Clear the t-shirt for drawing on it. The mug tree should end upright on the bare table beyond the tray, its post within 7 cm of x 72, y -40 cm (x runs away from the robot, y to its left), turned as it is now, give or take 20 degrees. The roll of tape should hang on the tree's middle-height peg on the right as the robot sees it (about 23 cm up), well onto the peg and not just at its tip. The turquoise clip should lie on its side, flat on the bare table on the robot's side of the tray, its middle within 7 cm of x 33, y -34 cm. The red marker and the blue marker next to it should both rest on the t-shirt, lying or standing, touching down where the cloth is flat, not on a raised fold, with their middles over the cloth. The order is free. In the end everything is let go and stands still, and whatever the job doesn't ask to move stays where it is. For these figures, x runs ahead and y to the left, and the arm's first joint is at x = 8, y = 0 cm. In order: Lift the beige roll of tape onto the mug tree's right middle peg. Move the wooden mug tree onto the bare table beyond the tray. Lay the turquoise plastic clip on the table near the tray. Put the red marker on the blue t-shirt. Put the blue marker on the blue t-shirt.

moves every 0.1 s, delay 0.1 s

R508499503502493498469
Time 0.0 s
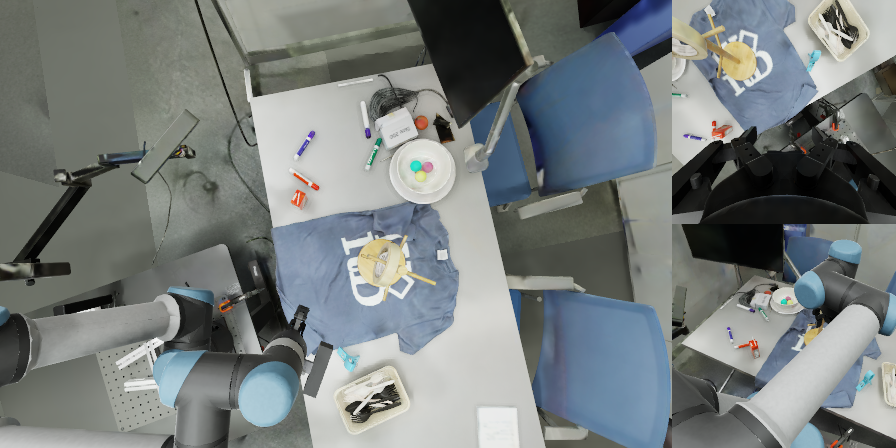C586 R482688202500600501467501405085

R516499506504486496469
R531498512507474492470
R540497516508467490486
R549496519510459488500
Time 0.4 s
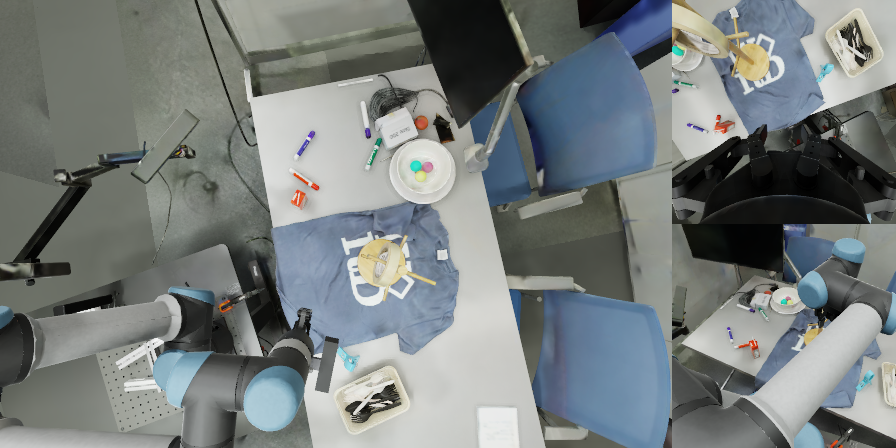C586 R489688205505600507488508401054

R551496520511457488500
R553497520512456487500
R552497521512456487500
R552496520512456487500
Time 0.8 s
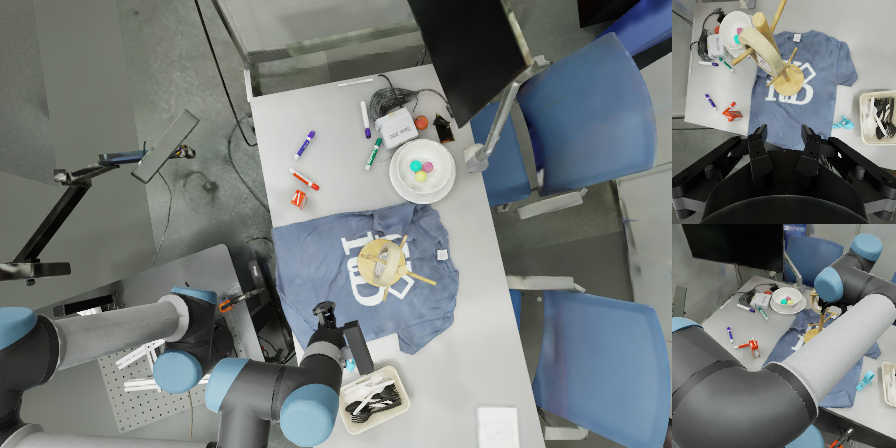C586 R507686212512596526542519411054

R552496520511455487500
R549496519511459488500
R545498518510462489500
R533498513508472492500
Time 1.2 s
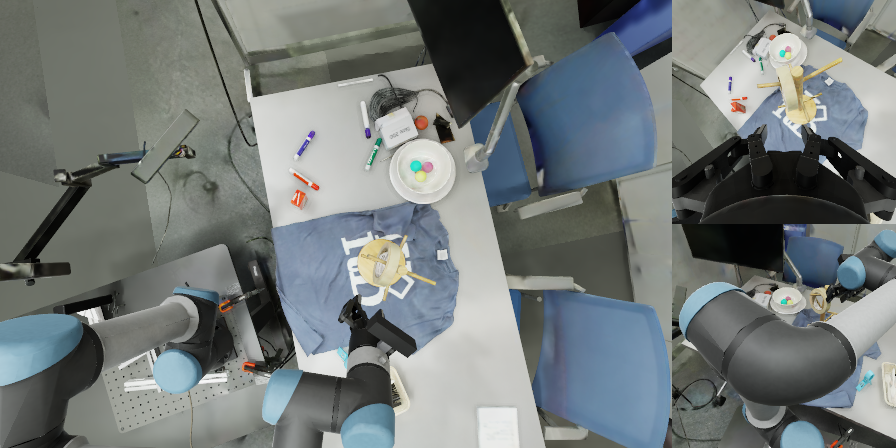C586 R525684219508589545584519449054

R524499509505478494500
R511500505503489497500
R505501503501495499500
R499502501
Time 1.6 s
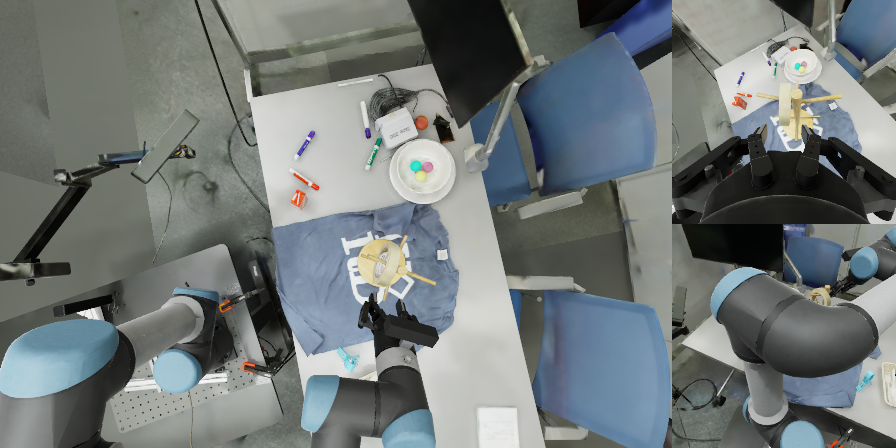C586 R533683222502586551595514472054

hold
R499502500
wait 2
R500512506
R500523513
R500534520500501500500
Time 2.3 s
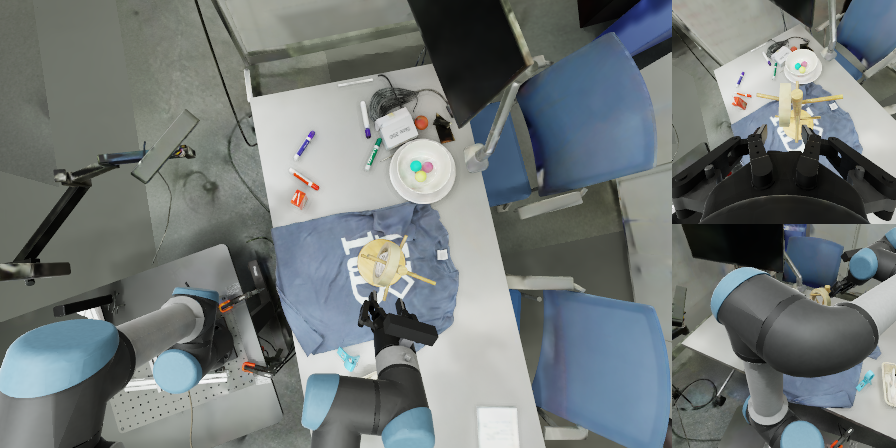C586 R533686224502586551595514472054

R500538523
R500533520
R500526516
R500514508
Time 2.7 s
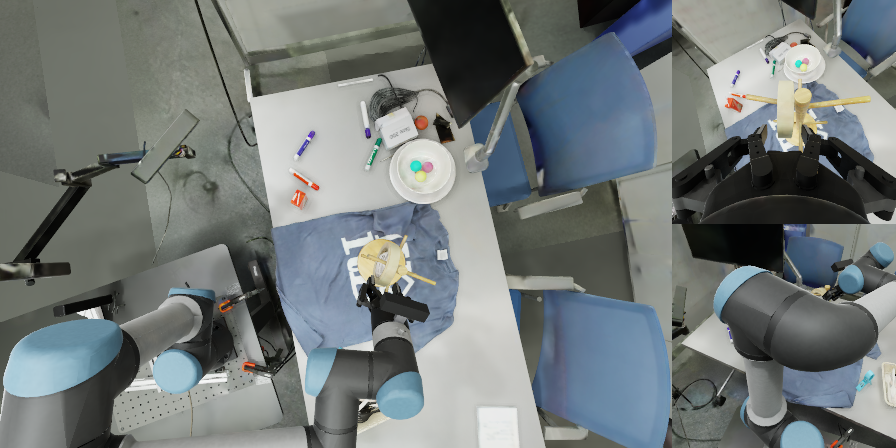C586 R533697231503586551595514472054

R500507504
R500502501
hold
hold
R499501501500501500460
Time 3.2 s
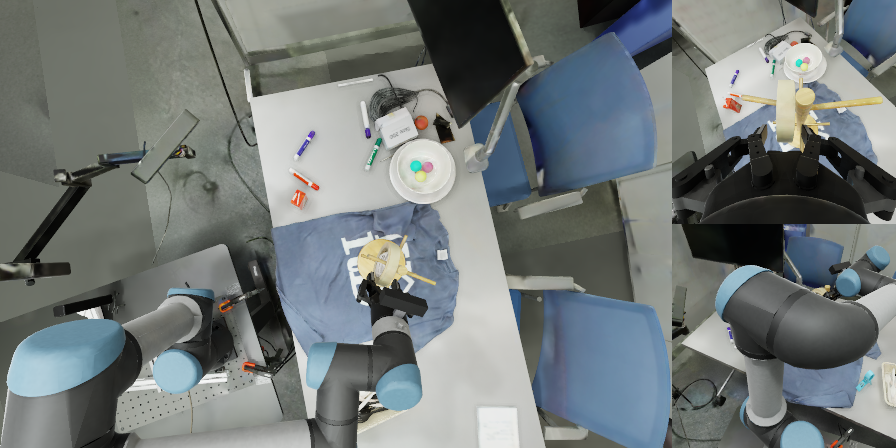C586 R534700232503586551595514472054

R499500501500501500460
R499500500500500500460
R500499500500500500464
R500499500500500500477
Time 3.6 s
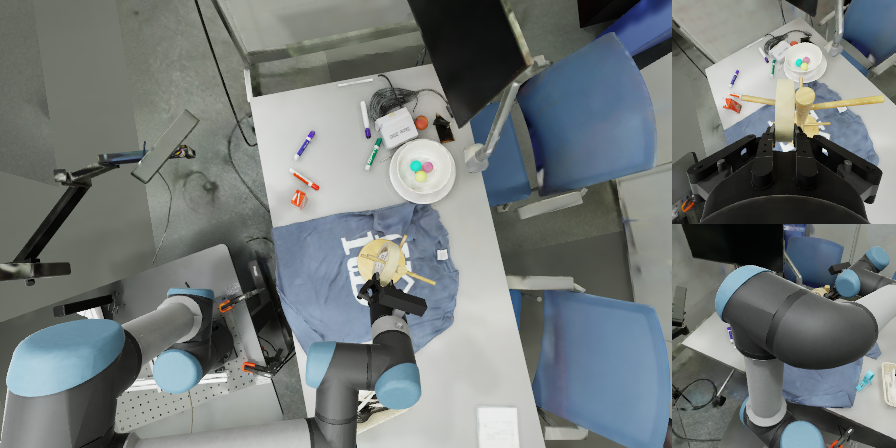C586 R533700232503586551595514471024

R501499500500500500477
R500499500500500500477
hold
R498494501
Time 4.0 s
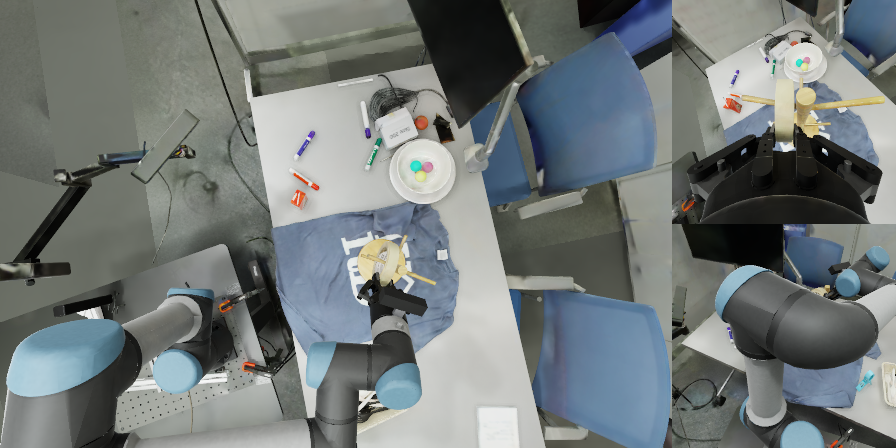C586 R533700232502586551595515471023

R496488502
R495484503
R496484503
R497490502
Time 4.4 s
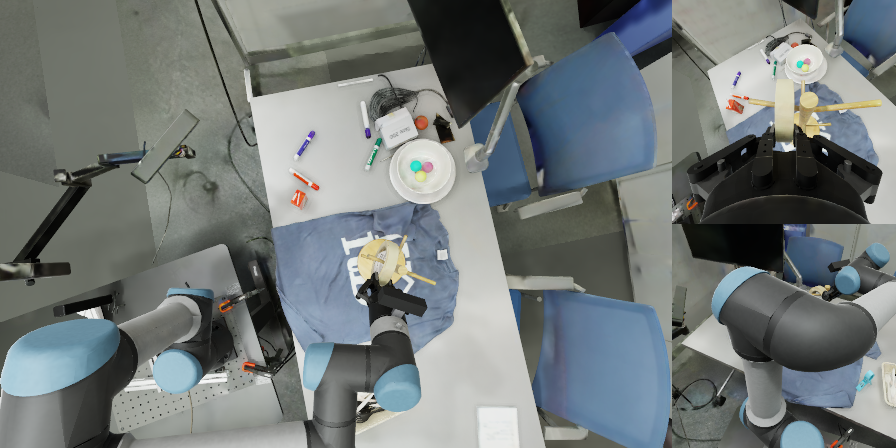C586 R532697233502586551594515471023

R499494501
R500497500
R500497500
R500498500
R500498500
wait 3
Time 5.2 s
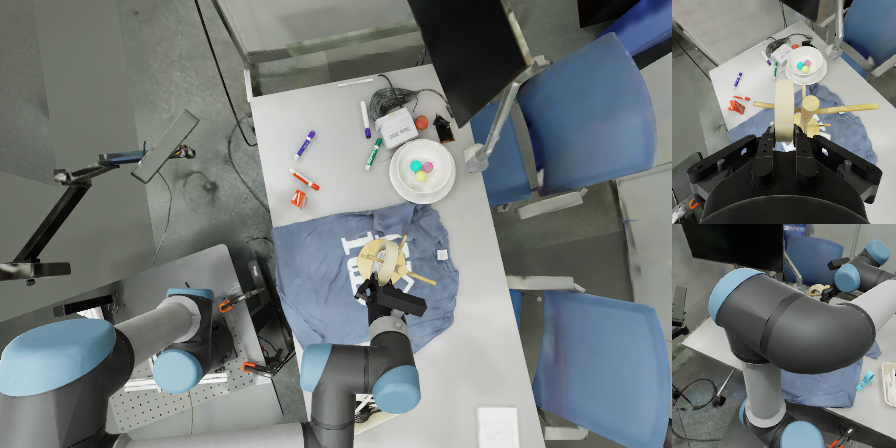C586 R532695233503586551595515471023

hold
R489493501
R477487503
R457475506
R445470508
R436475503500509496490
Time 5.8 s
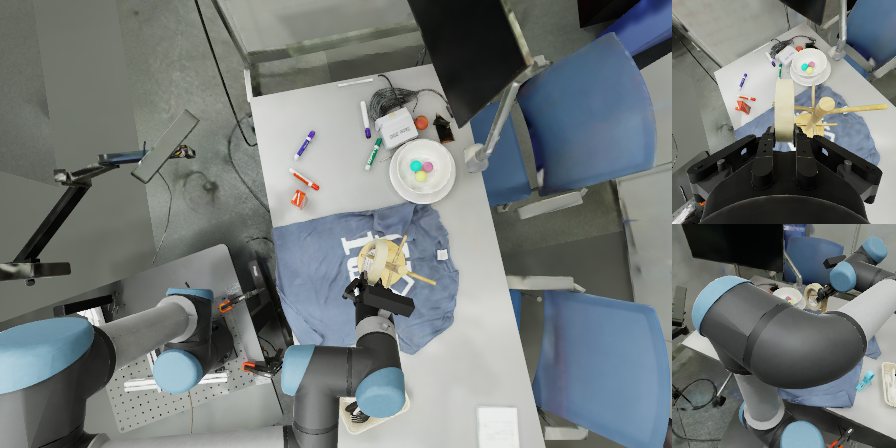C586 R522689234503586551595514471023

R437485497500518493490
R451504488500530488490
R467515482500534486490
R479525478499538484490
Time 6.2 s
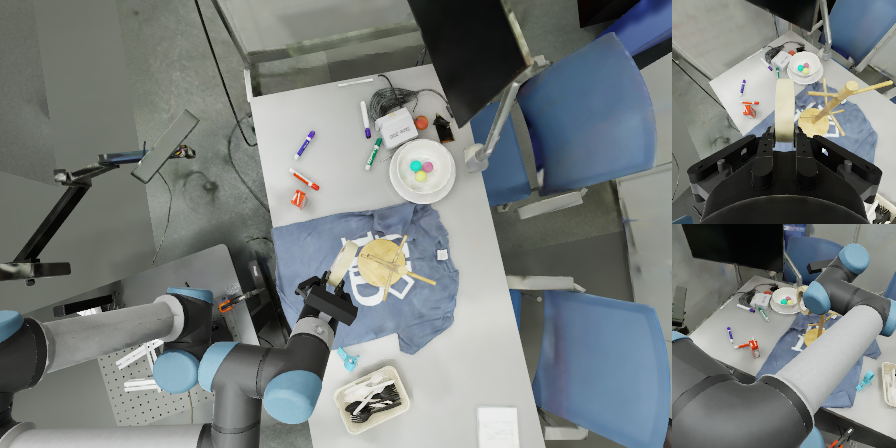C586 R502684233524584548586505449023

R482525477499538484490
R492524477499539484490
R500524476500539485490
R515523477500539485490
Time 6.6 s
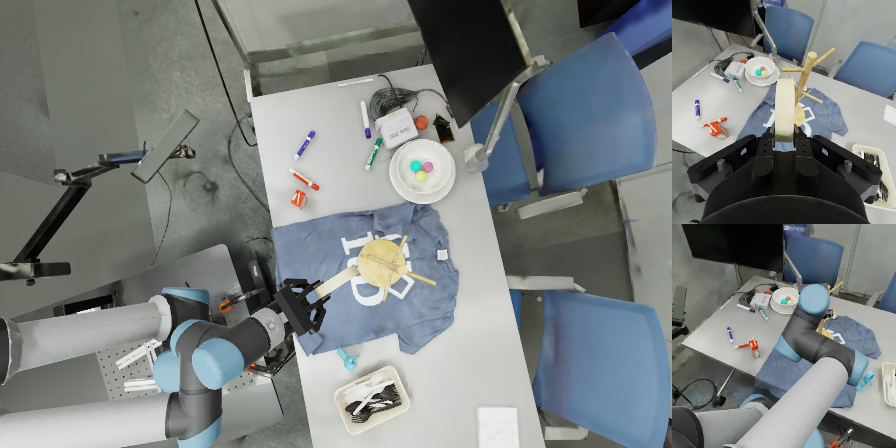C586 R497692225560575527552490415024

R524524477500538485490
R534524477499538485490
R537524476499538485490
R541528485499536486490
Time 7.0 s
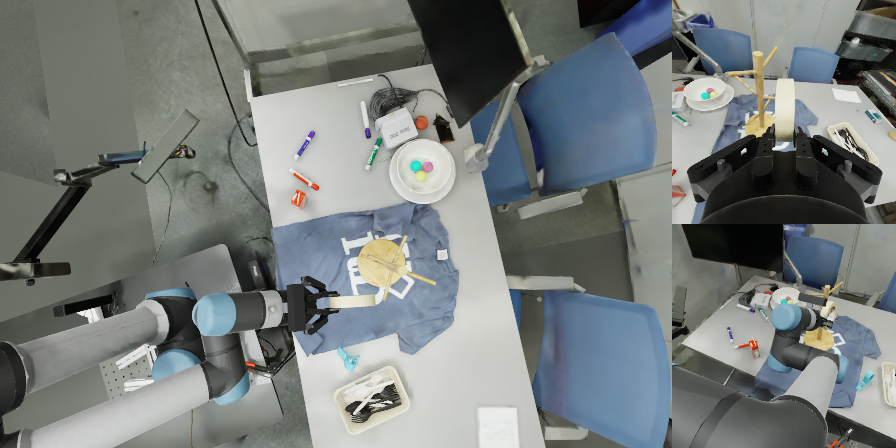C586 R507699217579561493504484401024

R543531494499533487490
R538534515500520493490
R532534528500509497490
R527534538
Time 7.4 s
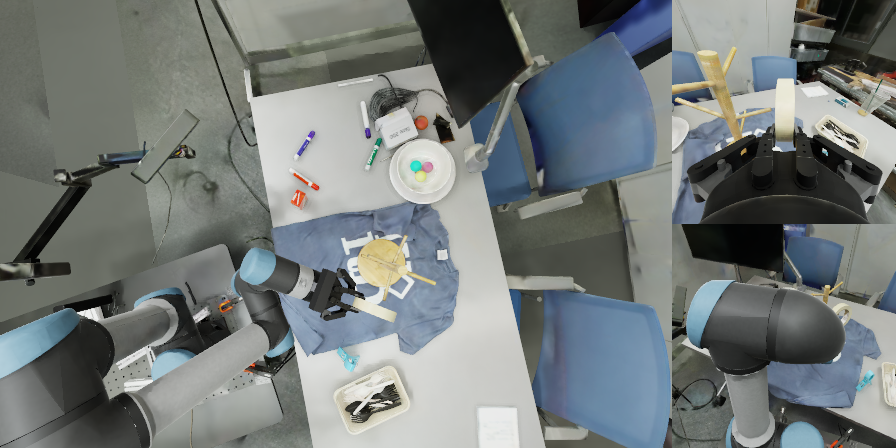C586 R521709217579550465467487406024

R526534538
R520531531
R515530524
R508525514
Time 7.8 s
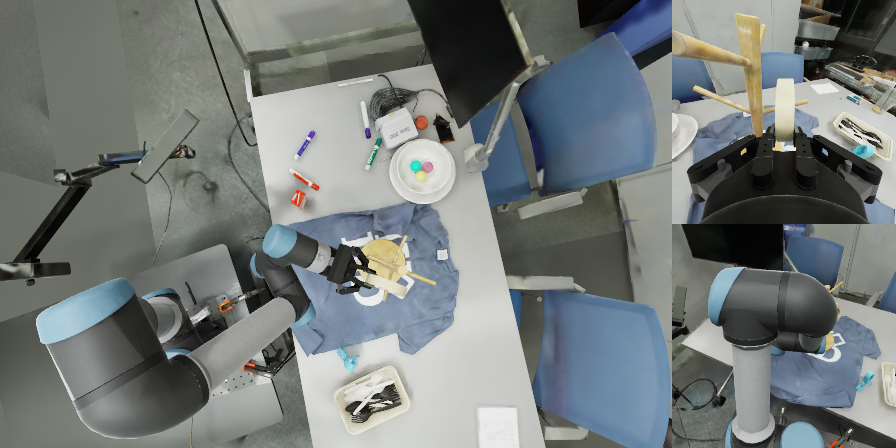C586 R530720230579550465467487406024

R505523509
R501513503
R501508500
R500502499
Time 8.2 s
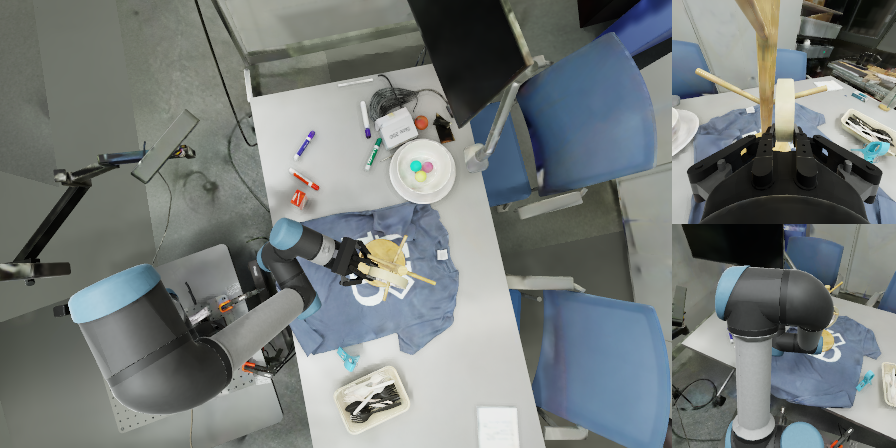C586 R532726233579550465467487406024

R500502499
R499502499
R499502499
R500502499
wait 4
R499500500500501500531
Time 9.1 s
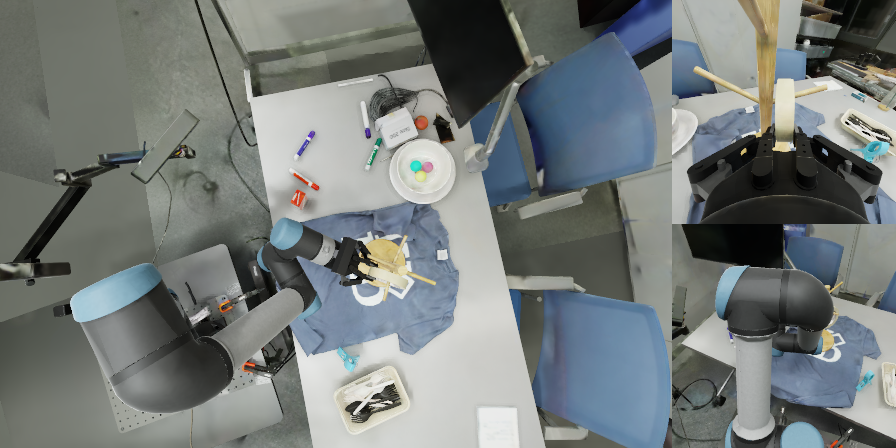C586 R532726233579550465467486407024

R499500500500501500531
R499500500500500500531
R499499500500500500521
R490494505500500500509
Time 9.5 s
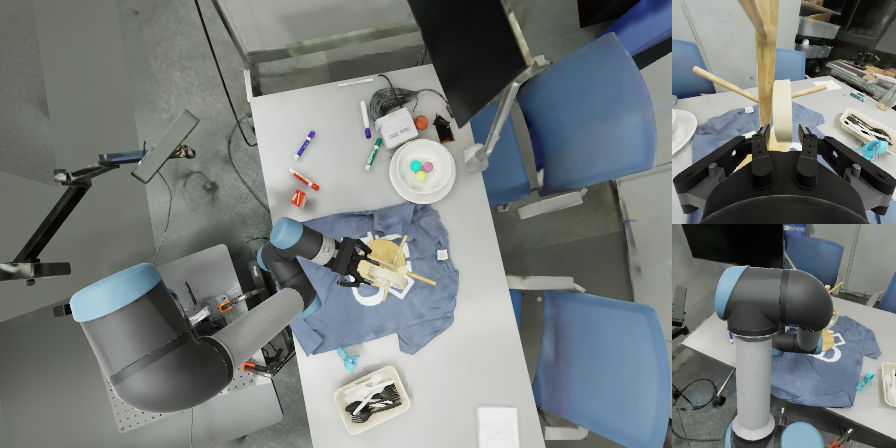C586 R531726233579550464467486407050

R482489509
R470474516501500501500
R464464519502500503500
R467450520506501508500
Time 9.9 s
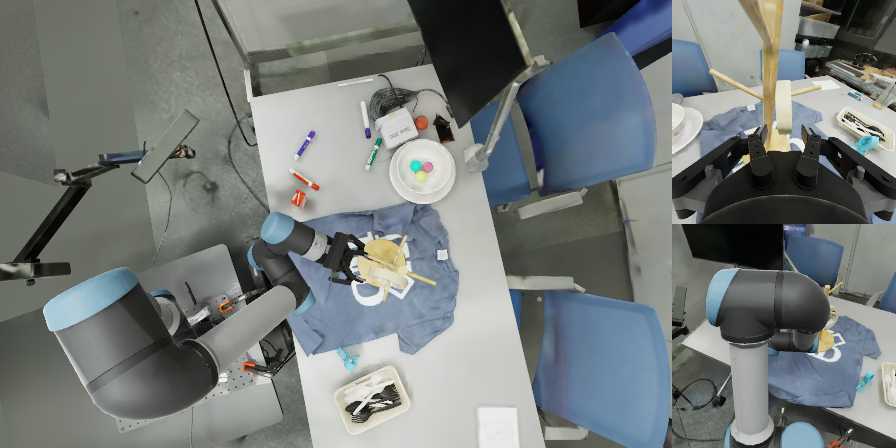C586 R524721237578551464467486407054

R476444519509502511500
R486435517512503514500
R490431518513503516500
R511434510514503517500
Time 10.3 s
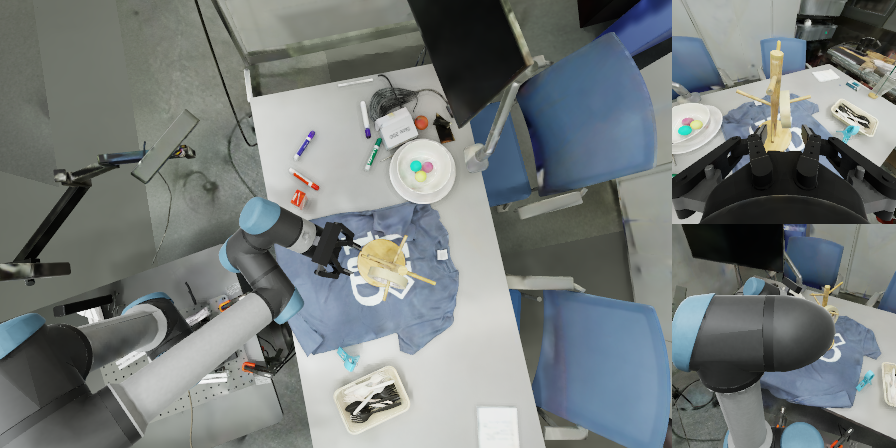C586 R516705242571563467466489407054

R530441503515503518500
R548459493512502515500
R550472489510502512500
R542487488506501507500
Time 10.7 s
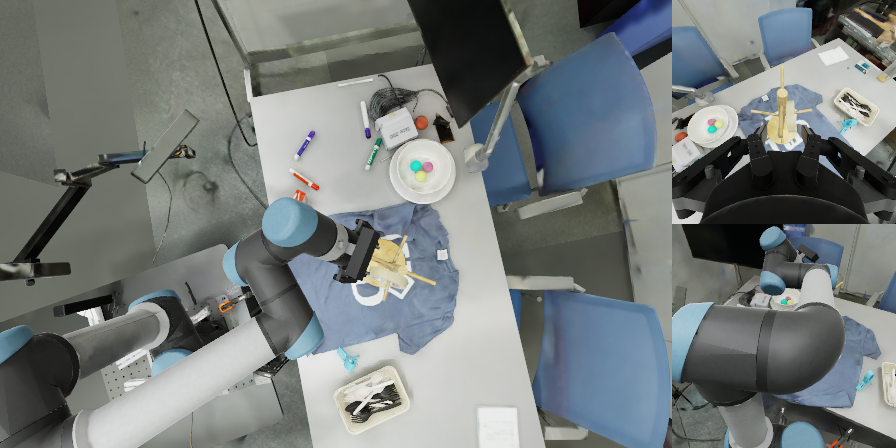C586 R527683244552583478464497407054

R531490491505501505500
R515496496502500503500
R507498499
hold
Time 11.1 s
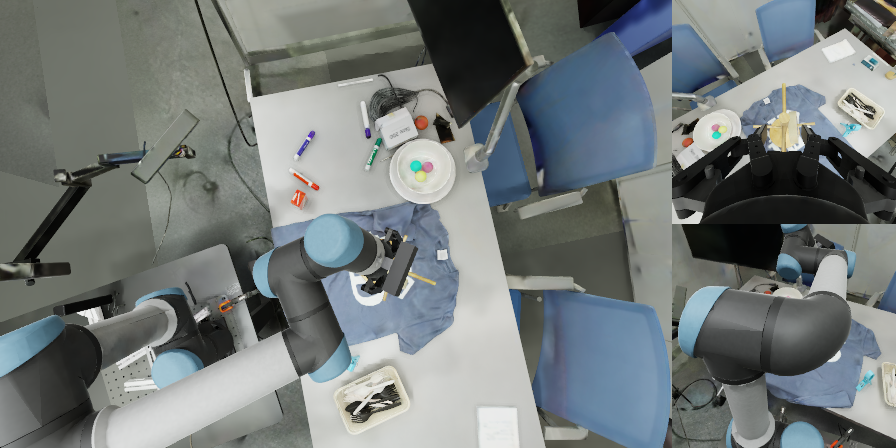C586 R537680241546587481463500407054

hold
hold
R505510499
R511520496
R516531493
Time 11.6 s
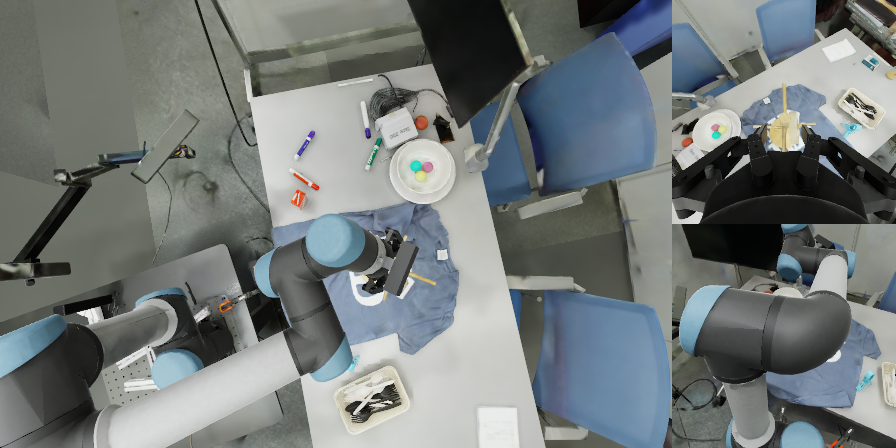C586 R538681241546587481463500407054

R518535492
R515531493
R511525495
R505514497
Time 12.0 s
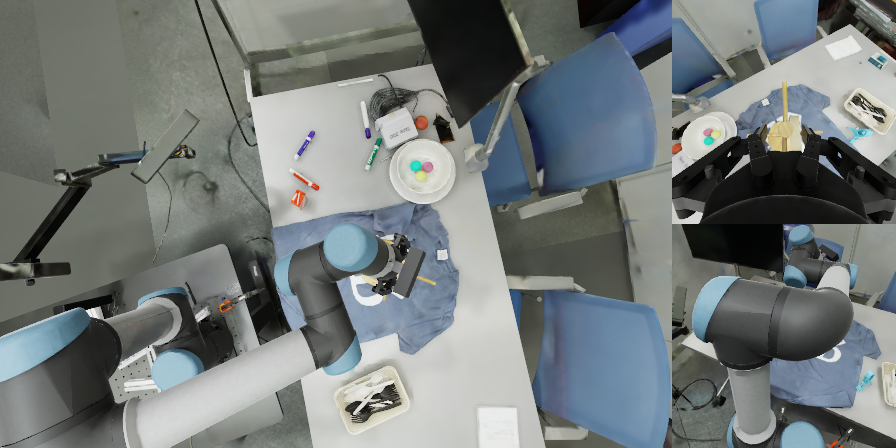C586 R544692238547587481463500407054

R502508499
R499503499
R499503500
R499502500
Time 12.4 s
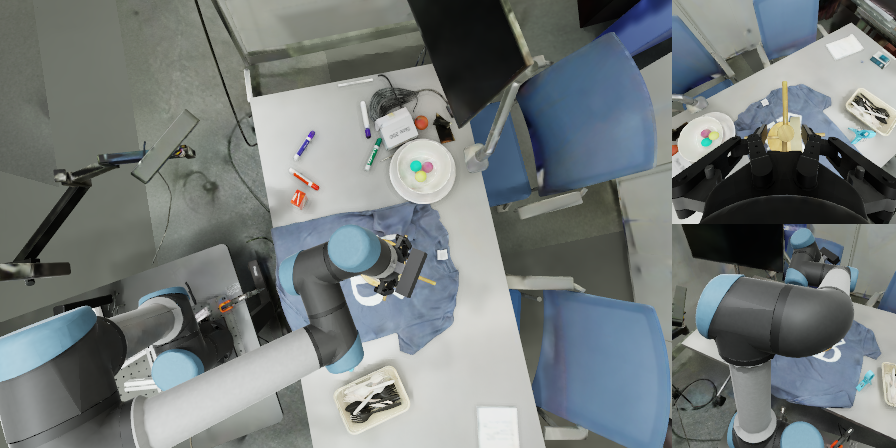C586 R545694238546587481463500407054

hold
hold
hold
R500500500500500500460
R500500500500500500460
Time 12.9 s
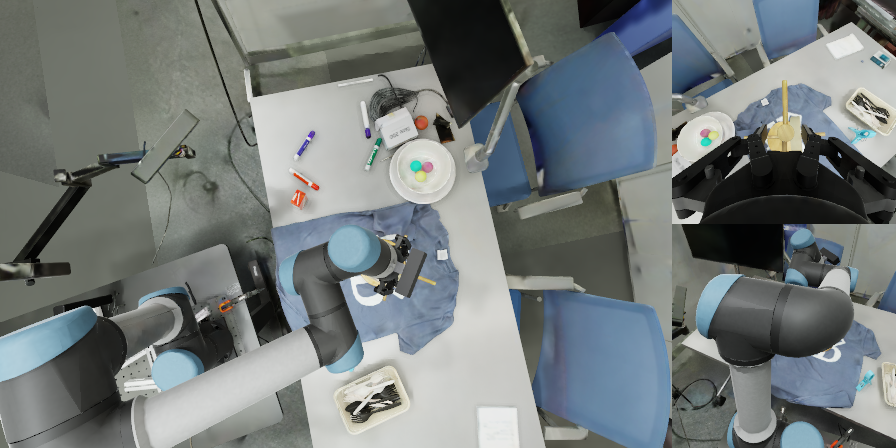C586 R545695238546587481463500407053

R500500500500500500460
R500500500500500500464
R500500500500500500478
R500500500500500500478
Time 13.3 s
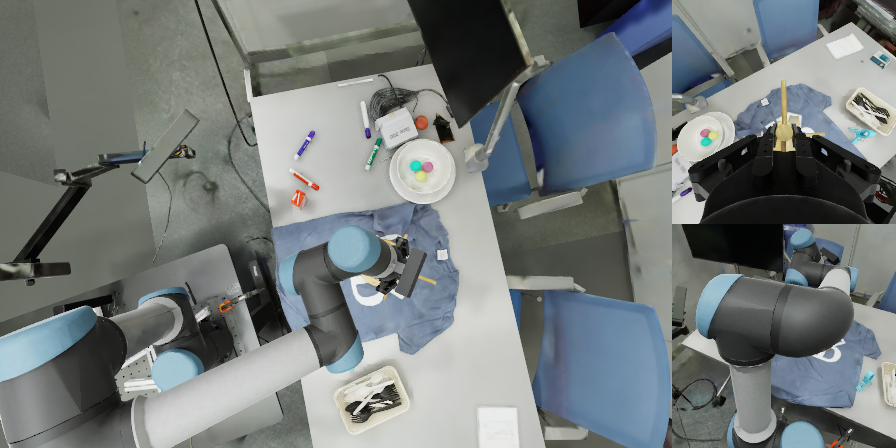C586 R545694238546587481463500407022

R500499500500500500478
hold
R500491500
R500482500
R500476500
R500476500
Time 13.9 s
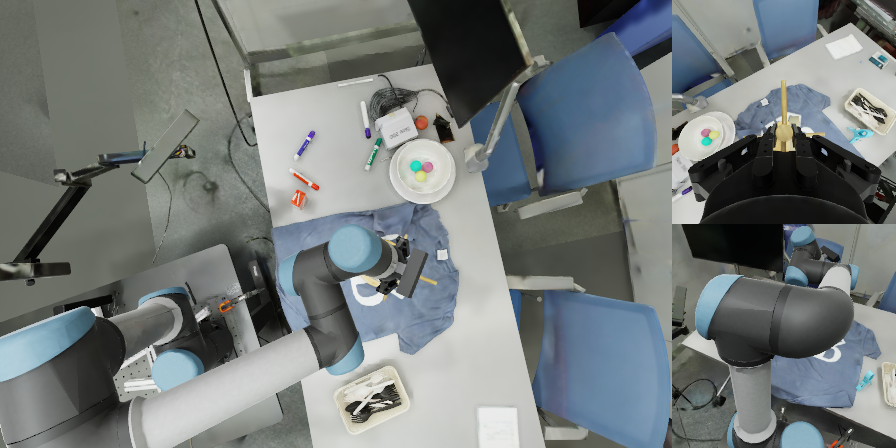C586 R545692238546587481463499407022

R501483500
R501489500
R501493500
R501494500
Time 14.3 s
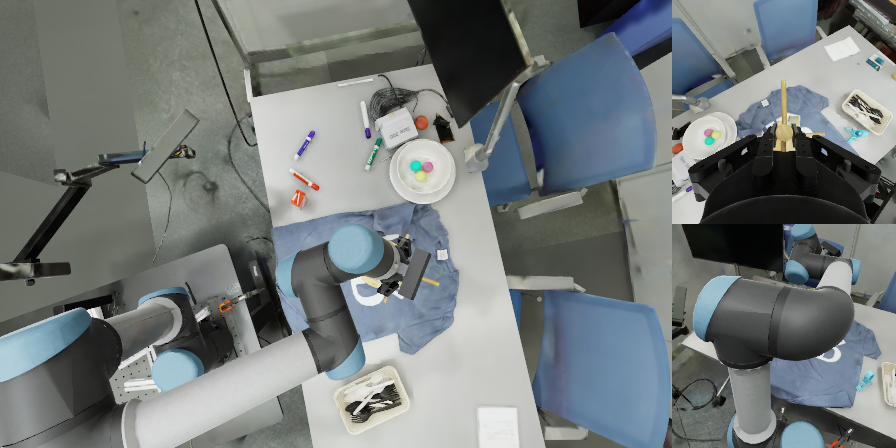C586 R545688238545587481463499407022

R501494500
R501496500
R500497500
R500498500
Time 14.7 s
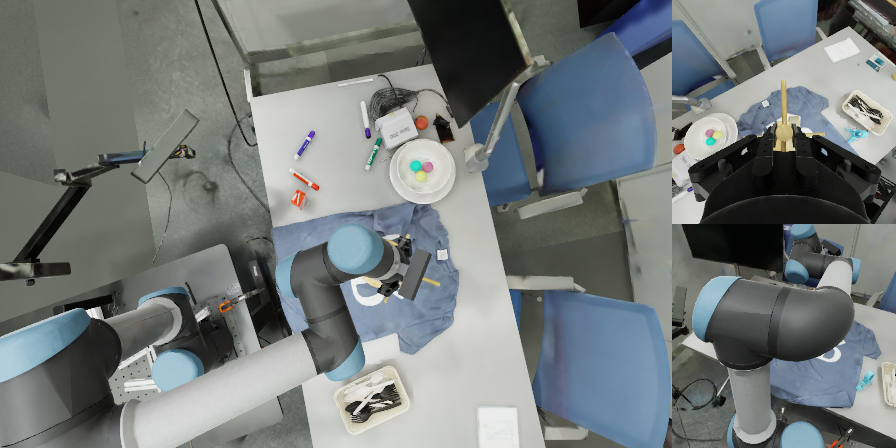C586 R545687238546587481463500407022

hold
hold
hold
R505495489
R510490479
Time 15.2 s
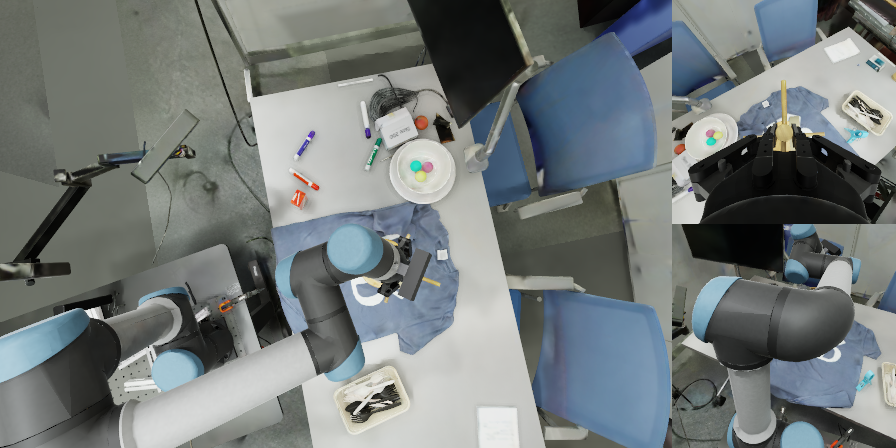C586 R545687238546587481463500407022

R520484459
R525481447
R532484434
R533489430
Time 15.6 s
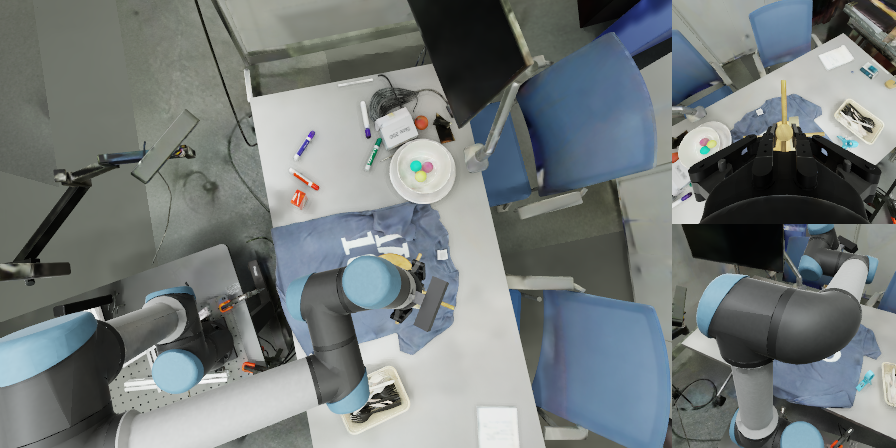C586 R552681223546587481463500407022

R535497427
R535501427
R535504428
R535504428
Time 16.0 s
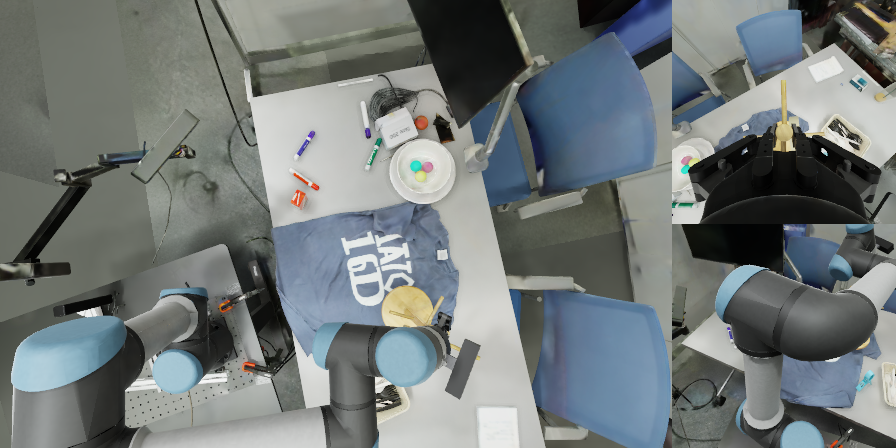C586 R565679197547586481463500407022

R535504428
R536505428
R536505427
R536506427
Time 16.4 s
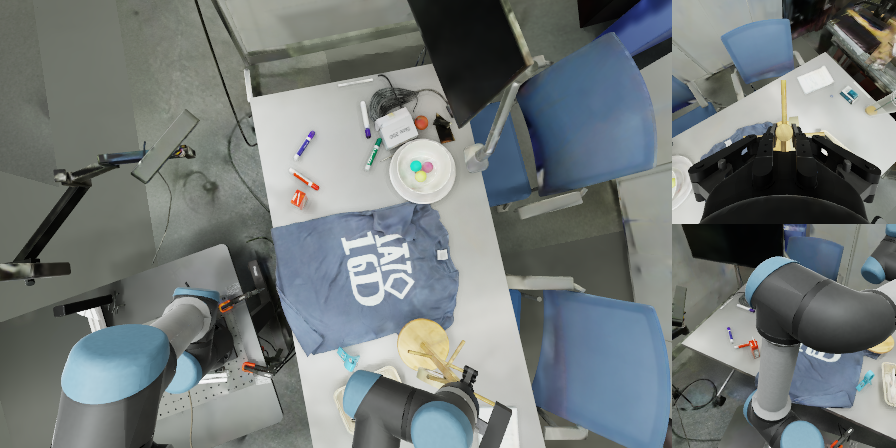C586 R577679171547586481463500407022

R535514429
R534524432
R528534444
R523538454
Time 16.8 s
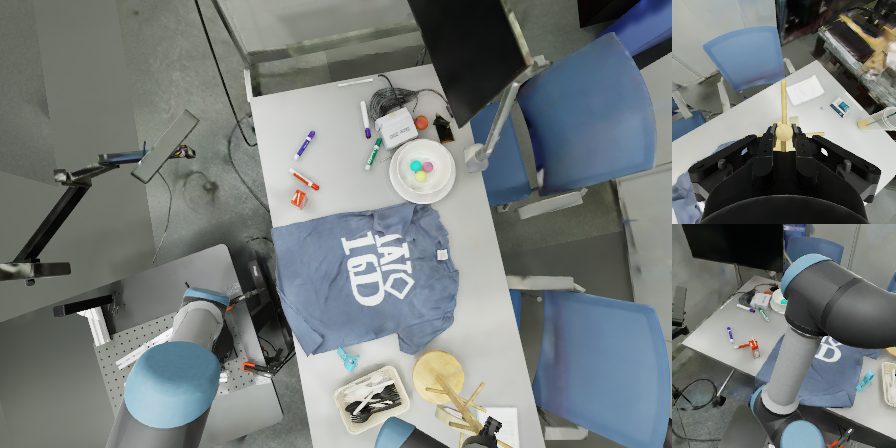C586 R590683146547586481463500407022

R513535474
R507529486
R502517498
R501512499
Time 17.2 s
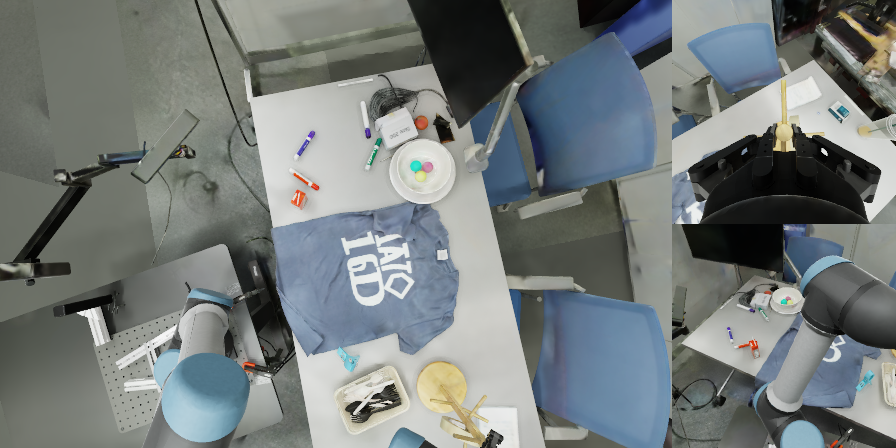C586 R595692137547586481463500407022

R500507500
R500507501
R500507501
R500507501
R500505500
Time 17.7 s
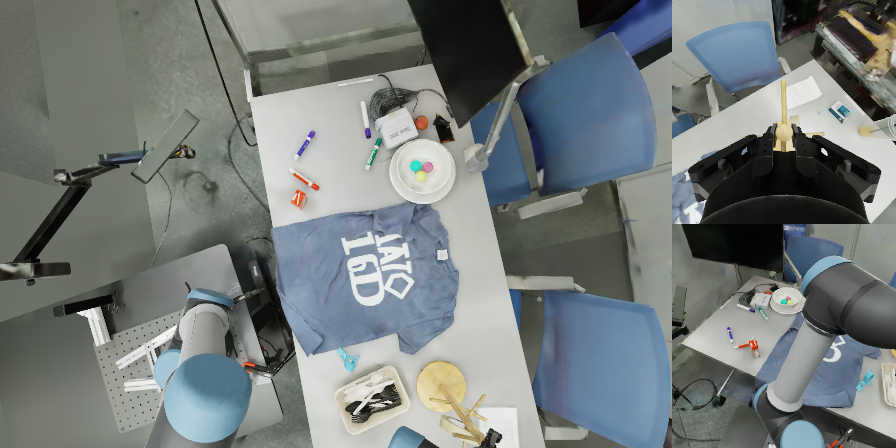C586 R595693137547586481463500407022

R500503500
R500502500
hold
hold
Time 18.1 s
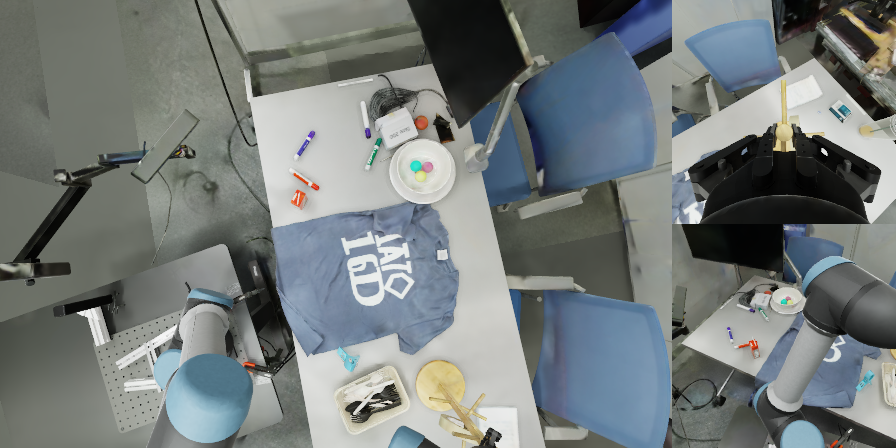C586 R595694137546587482463500407022

hold
R499501500500500500538
R499500501500500500538
R499499501500500500538
R500498500500500500528
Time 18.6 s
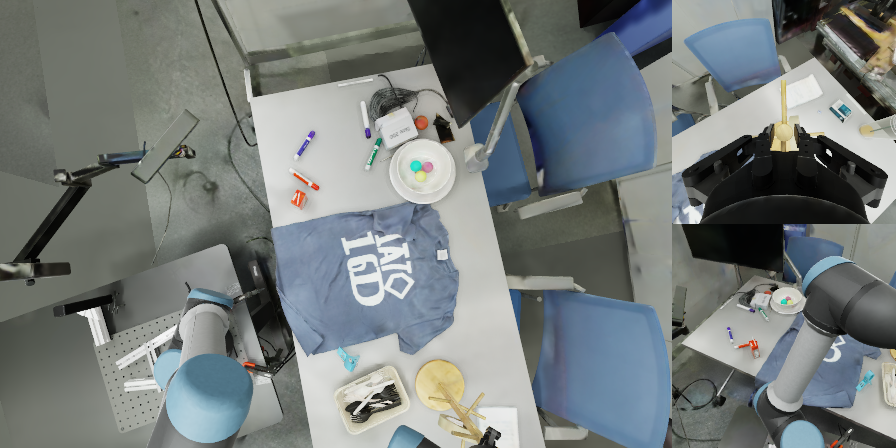C586 R595695137546587482463500407038

R494486502500500500515
R488474505
R470465515497507498500
R456465522493513497500
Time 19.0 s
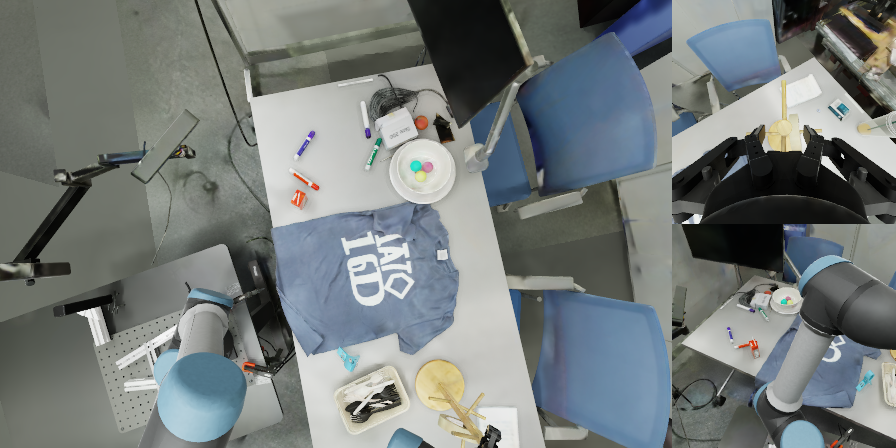C586 R592690138546587481463500407060

R442483532488525494500
R438501535484532493500
R435518538482538492500
R435519537481538492500
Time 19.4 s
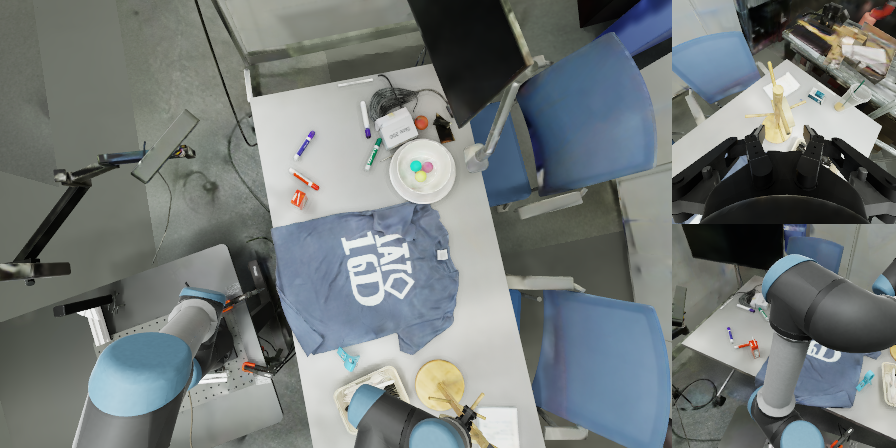C586 R572687149541579455436490424060

R439526535482537492500
R443531534483535492500
R451539529484532493500
R456544526485529494500
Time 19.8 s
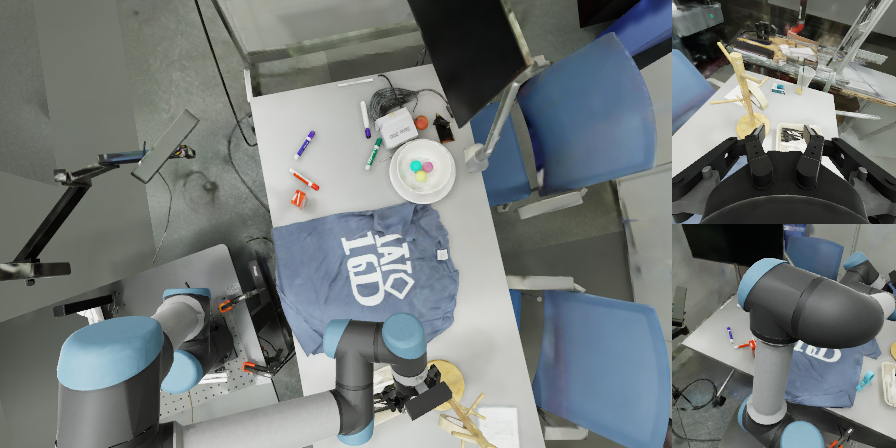C586 R550697161520563425408485463060

R464551521487526494500
R467554519488525494500
R470561518488525494500
R471564518487525495500
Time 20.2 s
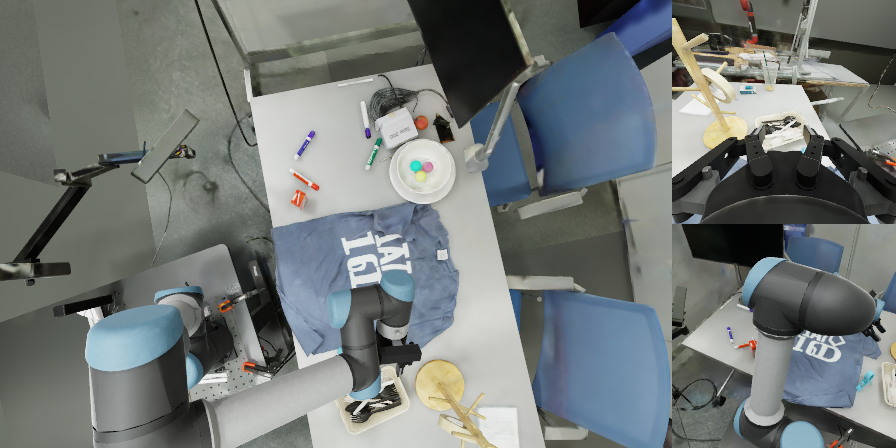C586 R537716169496550413401488498060

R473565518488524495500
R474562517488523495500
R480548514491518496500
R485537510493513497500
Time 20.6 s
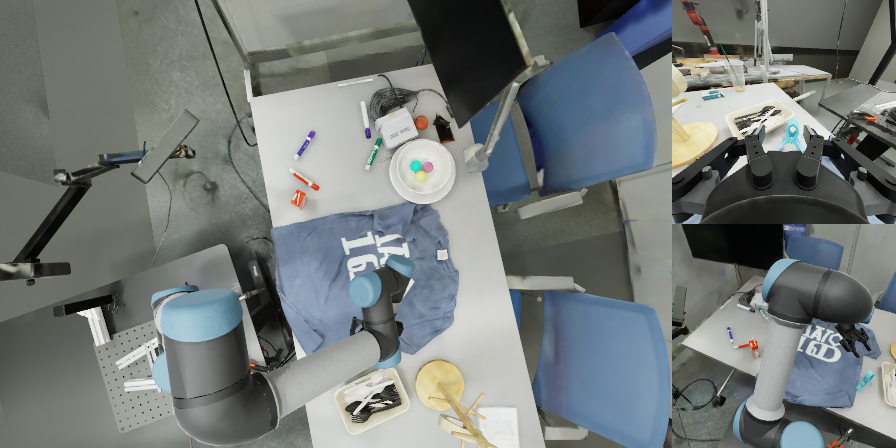C586 R526739175472537411404496529060

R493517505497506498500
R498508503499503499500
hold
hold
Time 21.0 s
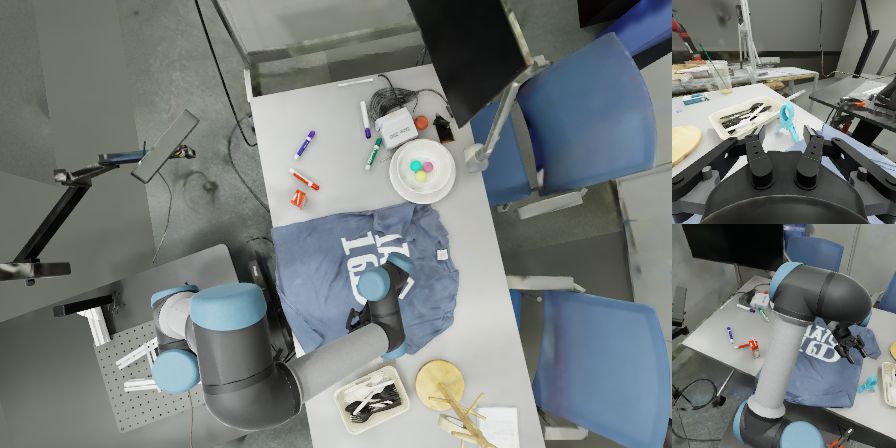C586 R523746176465534413407499537060

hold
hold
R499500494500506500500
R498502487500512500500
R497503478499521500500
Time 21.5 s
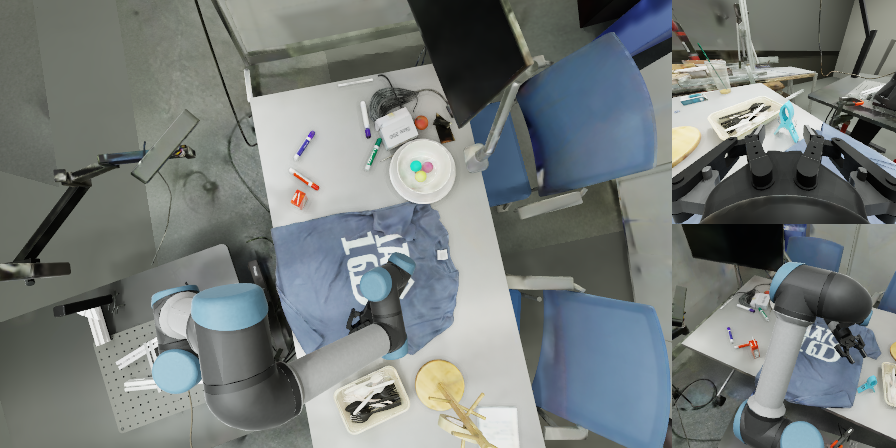C586 R523746176462534414409499541060

R496505473499525500500
R496505470500529500500
R495506470500529500500
R486509470500522500500
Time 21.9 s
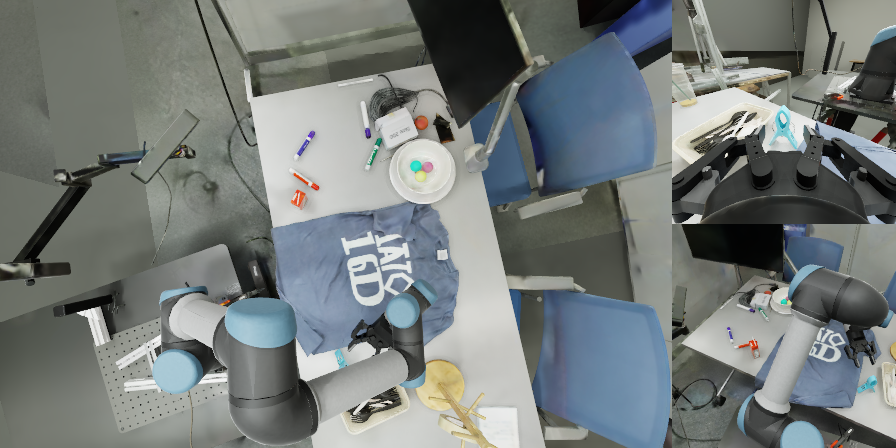C586 R522747166437534430425500567060

R476513469500514500500
R474513475500505500500
R480509482
R490503491
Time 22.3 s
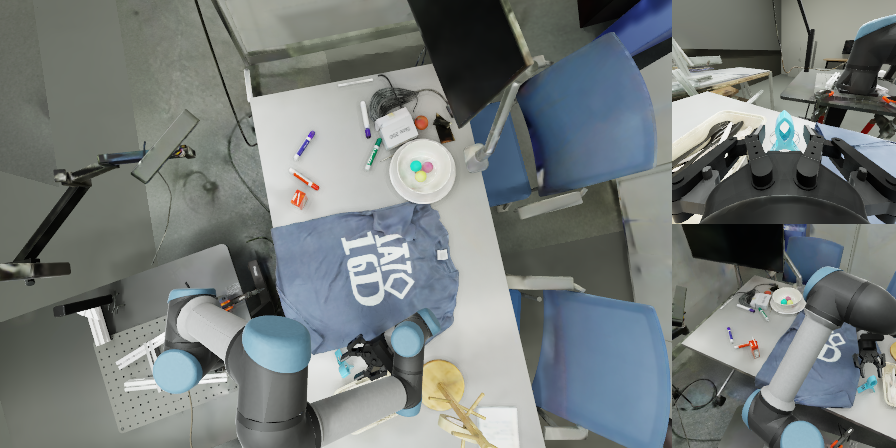C586 R515751156426534441438499578060

R496500495
R500497498
R500497499
R500497499
R501498499
R500498499
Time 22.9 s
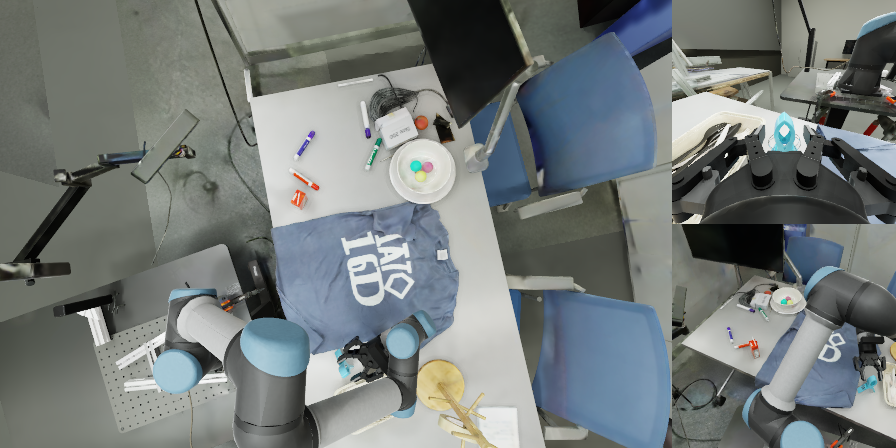C586 R513752155426534441438500578060

hold
hold
hold
hold
R500500500500500500460
